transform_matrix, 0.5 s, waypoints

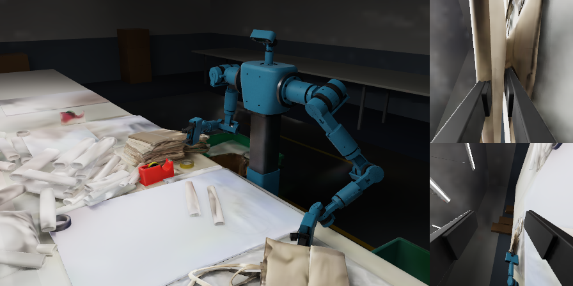R 412 -158 308, 80 60 8, 17 -9 -98, 60. L 411 672 86, 86 50 -12, -7 -12 -99, 13. Camera 1339 1476 951, -53 -78 -34, -83 56 0
right matrix: 0.578 0.167 0.799 0.412 -0.799 -0.085 0.595 -0.158 0.168 -0.982 0.084 0.308; gripper: 0.060
left matrix: 0.511 -0.072 0.857 0.411 -0.857 -0.119 0.501 0.672 0.066 -0.990 -0.123 0.086; gripper: 0.013

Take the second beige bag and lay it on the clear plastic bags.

right matrix: 0.580 0.164 0.798 0.413 -0.797 -0.086 0.597 -0.159 0.166 -0.983 0.081 0.305
left matrix: 0.511 -0.072 0.857 0.411 -0.857 -0.119 0.501 0.671 0.066 -0.990 -0.123 0.087; gripper: 0.072
